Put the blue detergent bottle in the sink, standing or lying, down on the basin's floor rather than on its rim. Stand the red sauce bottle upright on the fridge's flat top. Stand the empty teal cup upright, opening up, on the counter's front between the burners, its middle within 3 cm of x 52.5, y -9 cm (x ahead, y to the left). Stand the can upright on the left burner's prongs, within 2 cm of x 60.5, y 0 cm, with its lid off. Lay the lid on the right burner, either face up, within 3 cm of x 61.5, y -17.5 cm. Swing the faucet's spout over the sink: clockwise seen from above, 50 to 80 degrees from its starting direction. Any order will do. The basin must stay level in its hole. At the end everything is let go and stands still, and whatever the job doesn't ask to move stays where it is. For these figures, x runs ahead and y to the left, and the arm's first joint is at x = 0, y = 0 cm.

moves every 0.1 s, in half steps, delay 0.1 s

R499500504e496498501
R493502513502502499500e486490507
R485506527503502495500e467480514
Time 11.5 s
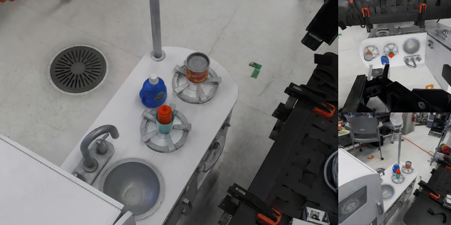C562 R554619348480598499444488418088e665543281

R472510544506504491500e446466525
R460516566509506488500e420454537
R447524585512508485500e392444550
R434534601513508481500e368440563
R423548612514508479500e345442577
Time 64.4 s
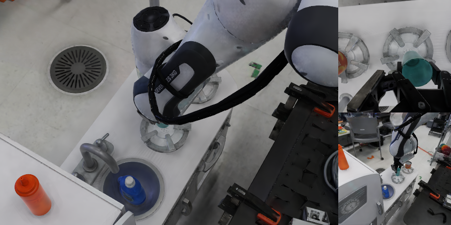C562 R501750388505600497444500417048e558598342

hold
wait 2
R520504503
R541504509
R569502512
R589496515
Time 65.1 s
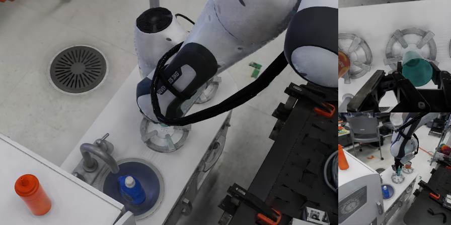C562 R505752389505600499444502417048e559597343

R593490514
R598486513
R596484511493500502490
R590486505493500502490
R572502500493500504490
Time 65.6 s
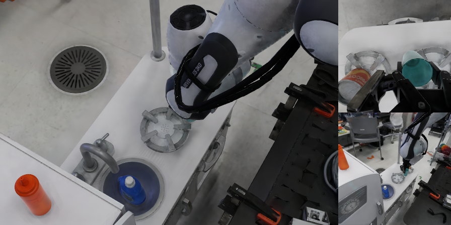C562 R523753394507600500443503418048e563594347

R555514496495498505490
R531518492495498505490
R513526489495498505490
R501530490495500505490
R494534492495500505490
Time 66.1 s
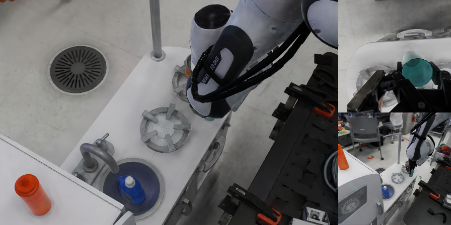C562 R532756394507600499444503417048e565594350

R493536496497500505490
R489532501497500505490
R487530503497500505490
R484530504497500505490
R482526504496500507490
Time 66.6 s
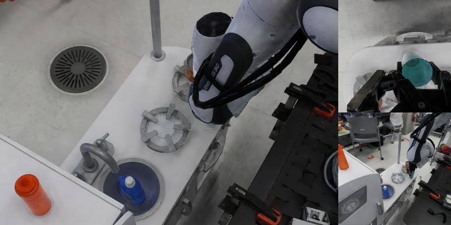C562 R533759393507600499444503417048e565597351

R484526504496500507490
R484526504496500507490
R484522504495500505490
R484518504495500505490
R485514502495500505490
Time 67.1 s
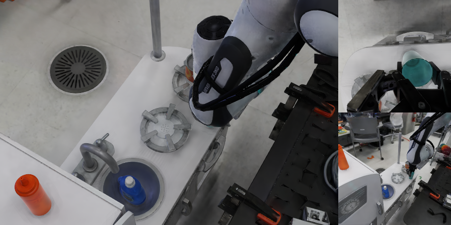C562 R533762393507600499444503417048e565599351

R485512502495500505490
R485512500495502505490
R487512501495502505490
R489510501
R496508501
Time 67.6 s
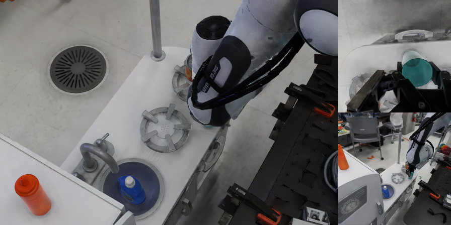C562 R531763394505600498444501417048e565600352

R498504499
hold
R499500496
R499500496
R501500496
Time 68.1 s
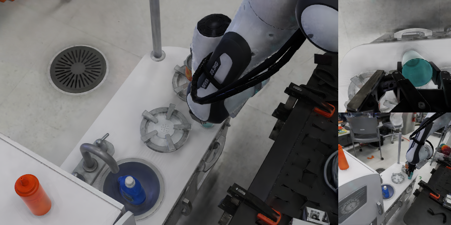C562 R531763394504600497443500418048e566601354

hold
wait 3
R501500498501500498540
R501500498501500498540
R501498498501500498540
R499496502502500501532
